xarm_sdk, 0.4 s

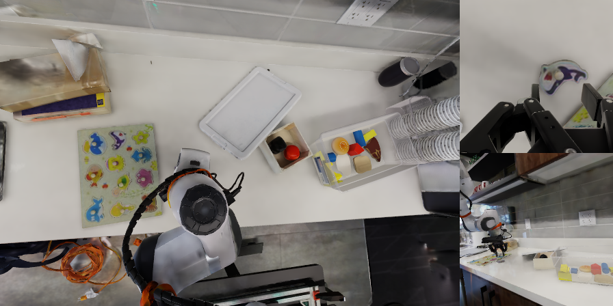R 487 237 58, 19 13 -97, -56 83 0, 48. Camera 454 200 700, 16 -17 -97, -4 -99 17
arm.set_servo_cartesian([487.2, 236.8, 58.0, 179.8, 13.1, -145.7])
arm.set_gripper_position(464)

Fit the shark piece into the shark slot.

arm.set_servo_cartesian([488.2, 242.4, 77.8, 180.3, 0.9, -163.8])
arm.set_gripper_position(315)
